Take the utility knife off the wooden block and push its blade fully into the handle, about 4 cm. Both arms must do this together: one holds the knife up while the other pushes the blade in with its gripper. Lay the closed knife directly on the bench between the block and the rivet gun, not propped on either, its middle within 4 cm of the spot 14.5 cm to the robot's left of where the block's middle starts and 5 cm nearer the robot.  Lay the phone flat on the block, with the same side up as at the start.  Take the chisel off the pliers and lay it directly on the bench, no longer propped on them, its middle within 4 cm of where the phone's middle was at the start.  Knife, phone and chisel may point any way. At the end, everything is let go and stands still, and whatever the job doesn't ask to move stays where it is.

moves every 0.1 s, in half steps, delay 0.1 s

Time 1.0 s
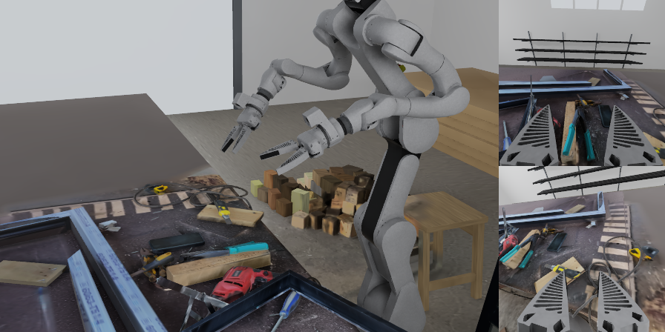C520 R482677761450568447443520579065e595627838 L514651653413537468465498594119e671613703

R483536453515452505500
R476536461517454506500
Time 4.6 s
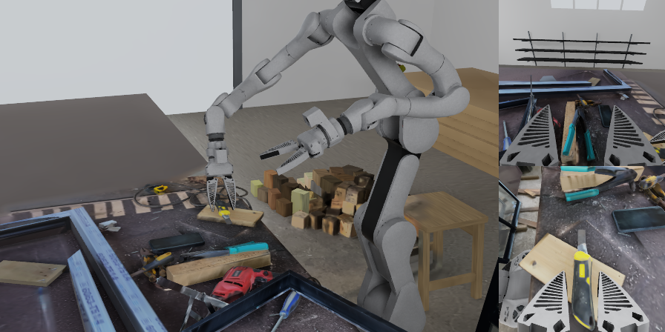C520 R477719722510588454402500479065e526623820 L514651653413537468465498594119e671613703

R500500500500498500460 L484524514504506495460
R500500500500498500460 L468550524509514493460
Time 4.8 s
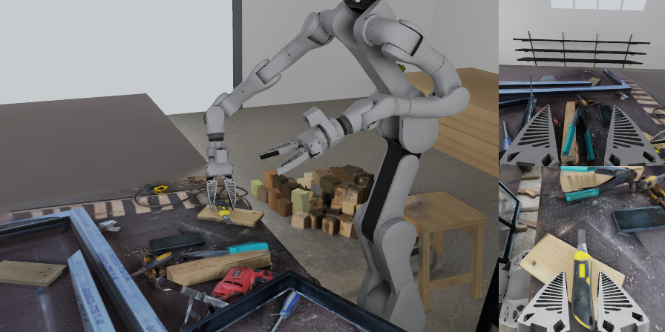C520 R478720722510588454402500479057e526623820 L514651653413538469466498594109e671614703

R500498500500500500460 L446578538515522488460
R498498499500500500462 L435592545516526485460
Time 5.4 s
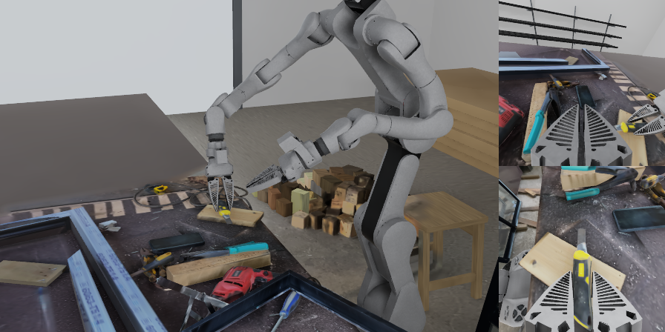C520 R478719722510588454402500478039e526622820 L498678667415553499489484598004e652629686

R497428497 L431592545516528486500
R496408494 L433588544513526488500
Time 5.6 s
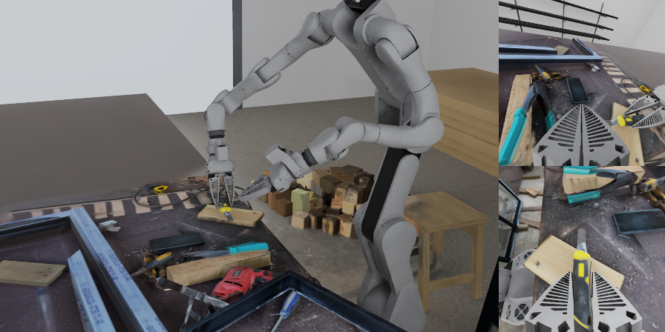C520 R478717722510589455402500478039e525622821 L493686671418557508495479598000e645632680

R496420492 L448574545510516491500
R498442495 L458560544506510496500
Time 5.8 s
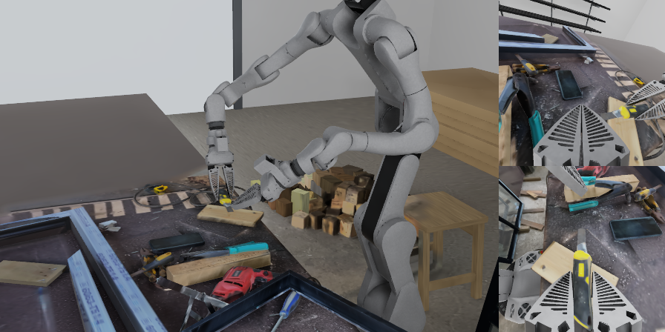C520 R478707722510588455402500478039e523619823 L486698678423560520504474596000e634635673

R499468496 L474540535
R497484497 L486524522
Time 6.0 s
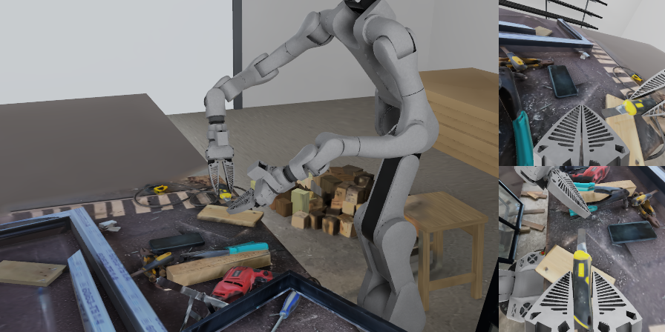C520 R478702721510589455402500478039e522618824 L483703682424561524507472596000e630636672

R499494497 L494508511
R499494497 L497502503
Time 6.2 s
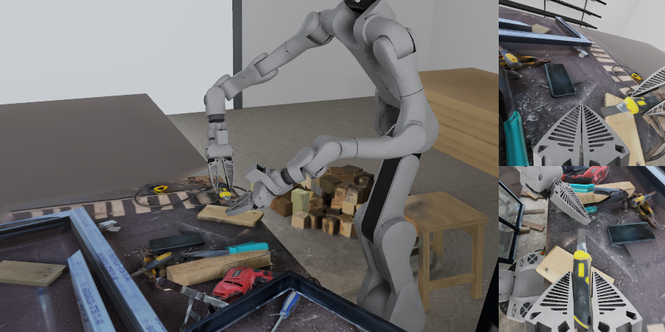C520 R478702721510589455402500478039e522618824 L482705684424561524507472596000e628636673

R499494497
R498496499
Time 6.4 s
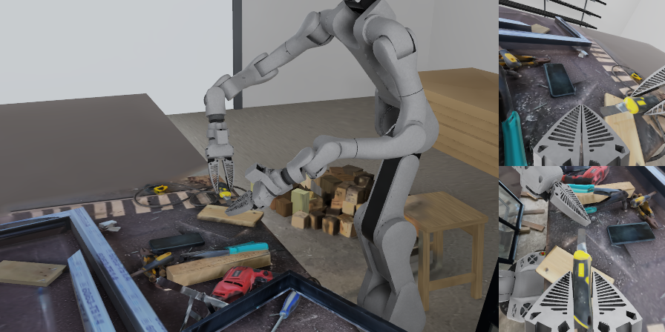C520 R478701721510588454402500478039e522618824 L482705685424561524507471596000e628636673

hold
hold
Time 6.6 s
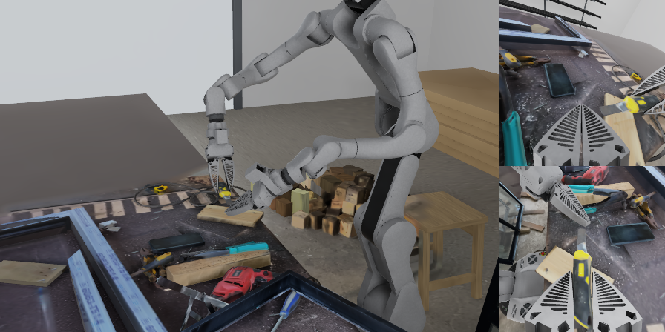C520 R478701721510588454402500478039e522618824 L482705685424561524507472596000e628636673

hold
L493500512
L491500524
L490498535
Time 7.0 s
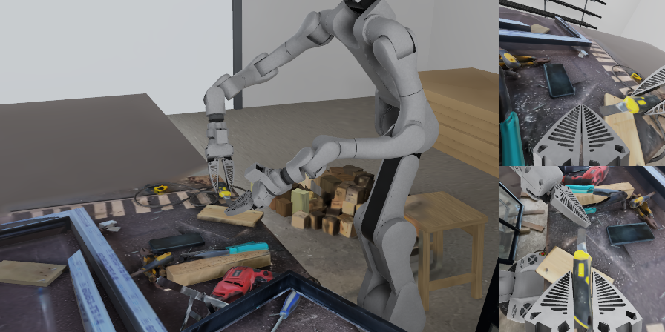C520 R478701721510588454402500478039e522618824 L481705686424561524507472596000e628637674

L489498536
L489496536
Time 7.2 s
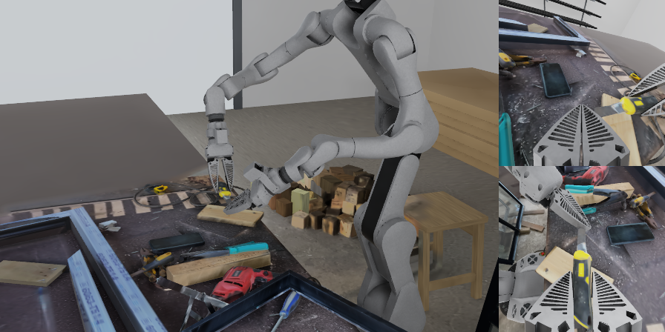C520 R478701721510588454402500478039e522618824 L480706689424561524507472596000e627637675

L490496535
R501500496 L491496542
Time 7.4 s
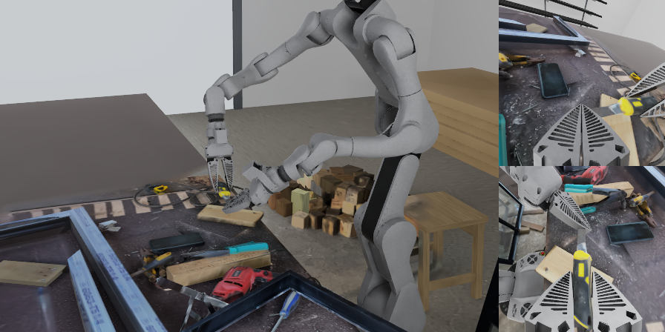C520 R478701722510589455402500479039e522618824 L479706691424561523507473596000e626638677

R502500494 L491494543
R502498494 L491494543
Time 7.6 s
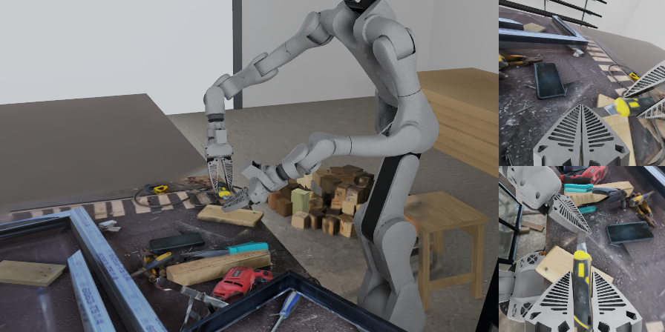C520 R478701722510589455402500479039e522618824 L478706694424561522506473596000e626638678

R504498495 L492494546
R504500495 L492494546
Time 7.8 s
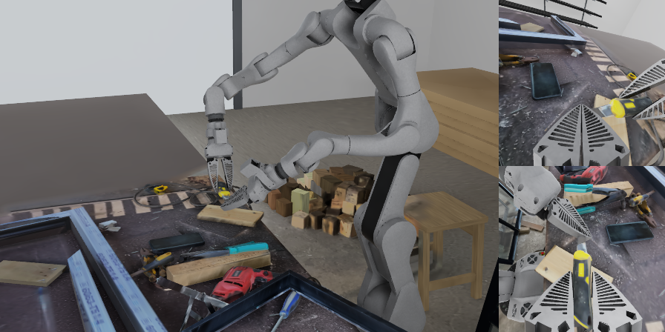C520 R477701722510589455402500479039e522618824 L477706698424561522506473596000e625639680

R504500495 L492496546
R504500495 L495496532
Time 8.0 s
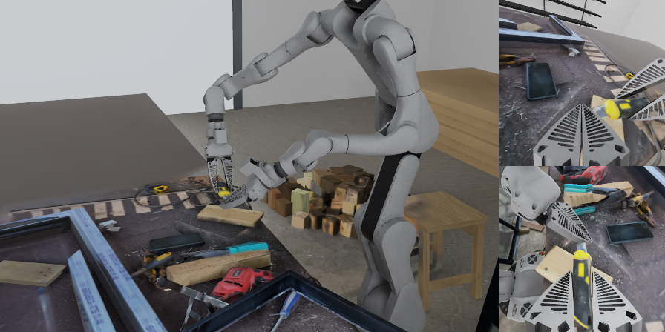C520 R477701722510589455402500479039e522618824 L477706700424561522506473596000e624639681

R505498493 L497494525
R505498491 L500494523
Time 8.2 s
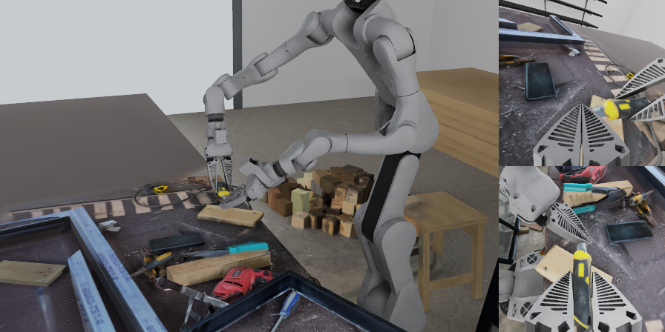C520 R477701722510589455402500479039e522618824 L476706701424562521506474596000e624639682

R505498491 L500494523
R505498491 L500494523
R505498491 L500494523
R505498491 L500494523
R505498491 L500494523
R505498491 L500494523
R505498491 L500494523
R505498491 L500494523
R505498491 L500494523
R505498491 L500494523
R505498491 L504490499504502499540
R505498491 L510486478504502499540
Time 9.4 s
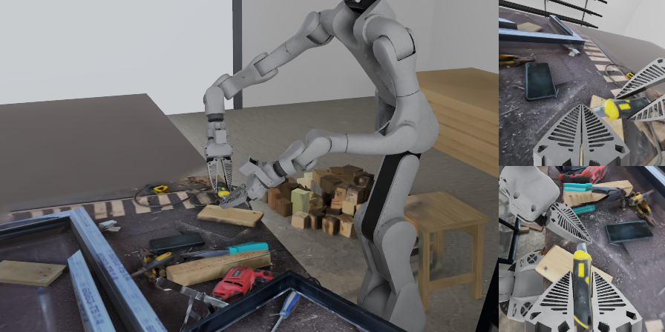C520 R477701722510589455402500479039e522618824 L477706700424562521505474596005e624639682

R518500475497486503490 L513476447502504501540
R527504461496472505490 L516474427500504500540
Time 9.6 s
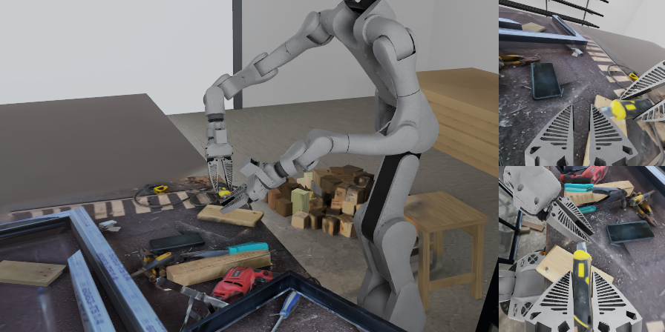C520 R478701721510588455403500478039e522618823 L478705696425562521505473596036e625639680

R543512445496458505490 L506468400494502500540
R548512432495450507490 L497466386486500497540
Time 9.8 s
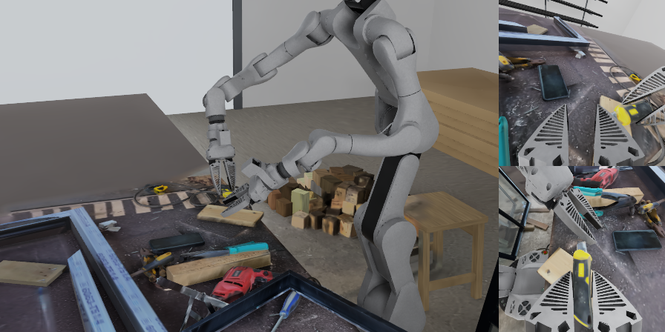C520 R482702717514588455406498467039e521618821 L479703688425562522506474596065e626637675

R548510426495446509490 L489462379482500496533
R548510426492444510490e468488435 L487458378482500496520
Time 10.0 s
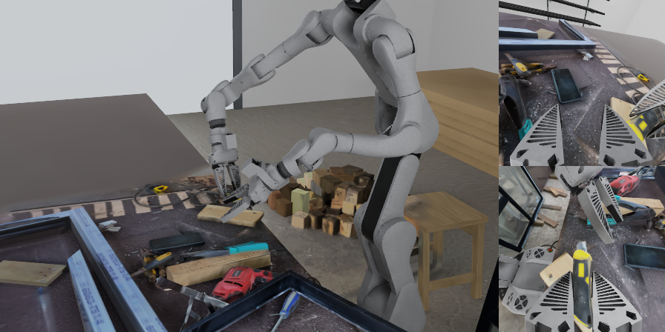C520 R487703711521588457413496451039e519618816 L479700676426564518506478597092e624636670

R552510421493446508490e468484425 L485458376481498495507
R547506417495448509490 L485460376481498495500
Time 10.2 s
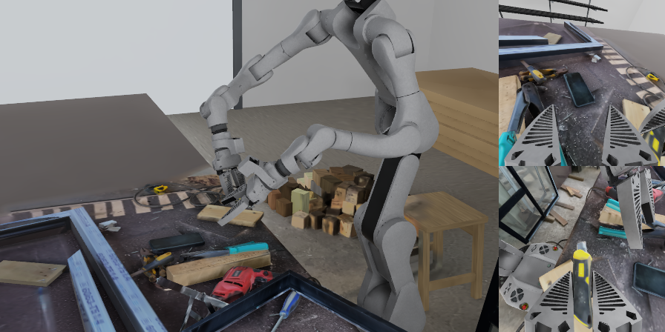C520 R493705704527587459424493435039e516617809 L478696664427566514505484599104e622634664

R554508411499460504490 L486460374481500495500
R563514408503472499490 L487462370481500495500
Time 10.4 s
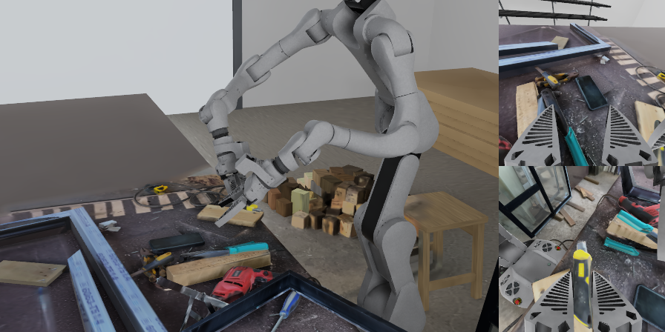C520 R498706696531587463436491424039e514616800 L476692653428568510504490599104e619631658

R555534424508486496490 L491470397485498495500
R544550444510494495490e515490399 L494478428491498497500
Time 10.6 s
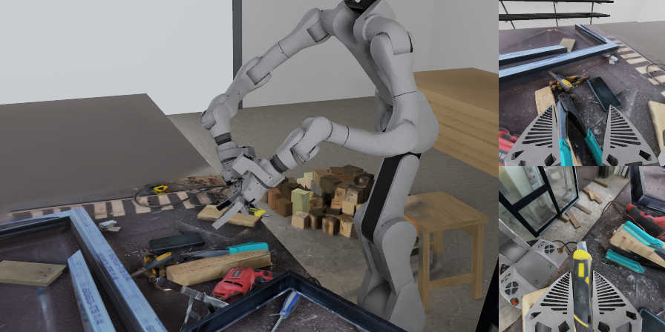C520 R502707690534587466441492420038e514616792 L475690644428570507504495600104e617629653

R525556473510498495490e515490423 L498488465
R502546484 L502494484
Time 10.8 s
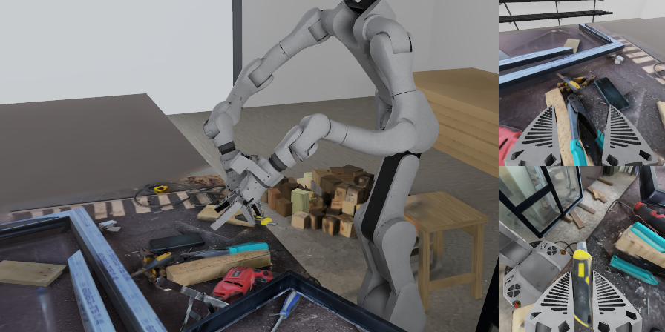C520 R507714685538588471443498418038e516616781 L474688636429571503504499600104e615626649

R498538493503498499490 L501498496
R505534498
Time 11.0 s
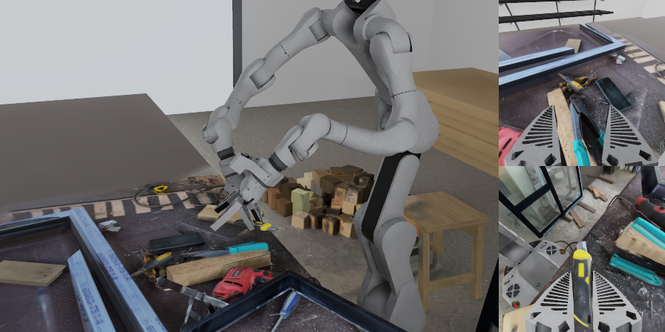C520 R507718683538588472442499418038e518615775 L474687635429571503503499600104e614626648

R509526499
R508522503
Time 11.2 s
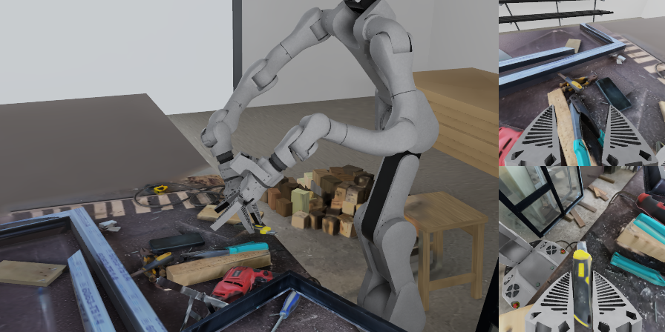C520 R507720683539588472443499418038e520615772 L474687635430571503503499600104e614626648

R505520504
R505520504
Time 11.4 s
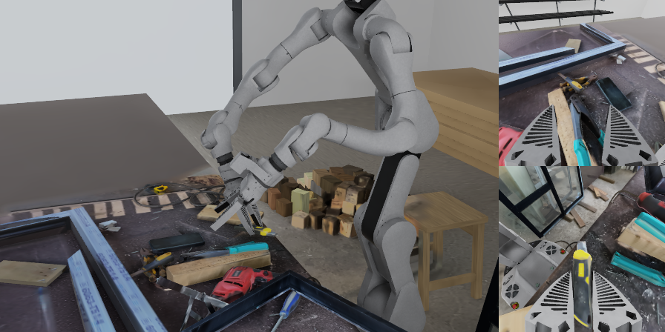C520 R507721683539588472443499418038e521615770 L474687635430571503503499600104e614626648

R505514504
R505510504e497498501
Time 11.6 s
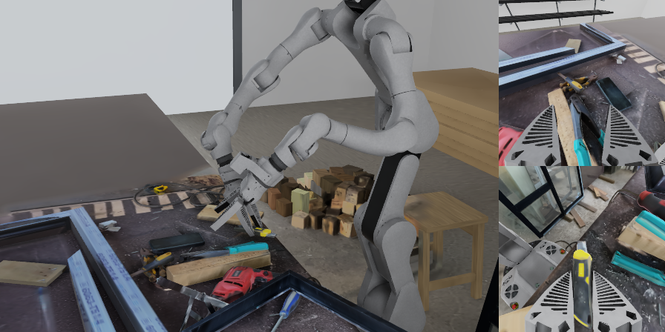C520 R507722682539588472443499418038e521615769 L474687634430571503503499600104e615626648

R504510506
R496502501
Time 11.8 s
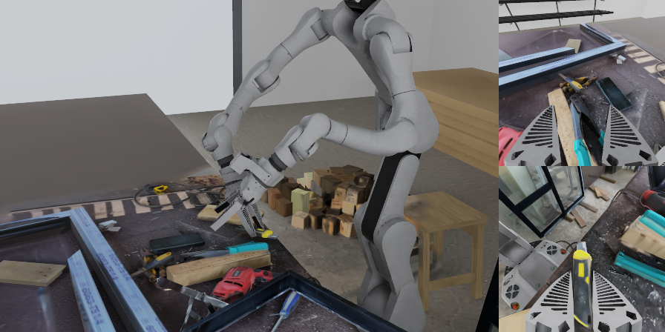C520 R508723683539588473443500418038e521615769 L474687634430571503503499600104e615626648

hold
R499504502
